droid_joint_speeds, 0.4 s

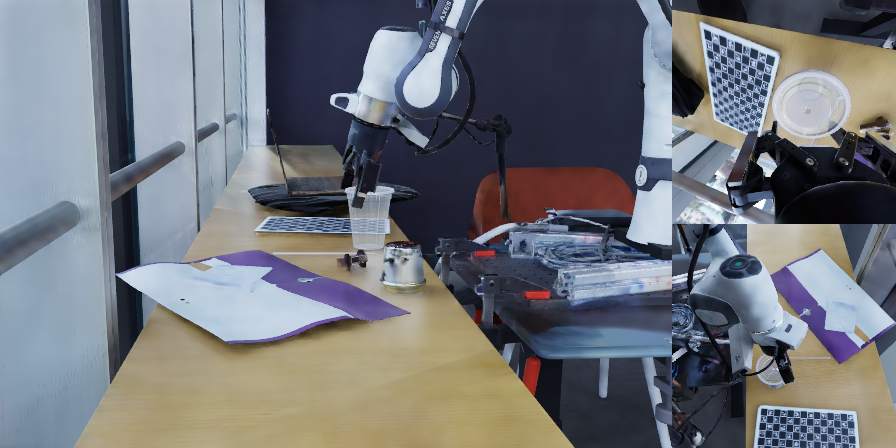R joints -16 24 -12 -134 -8 176 -30, 520 -272 101, 24 -20 -95, -18 95 -25, 87. Camera 625 1153 323, -5 -98 -19, -100 5 0

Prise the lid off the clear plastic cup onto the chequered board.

[-0.01, 0.00, 0.00, -0.01, 0.00, 0.01, -0.01, 0.00]
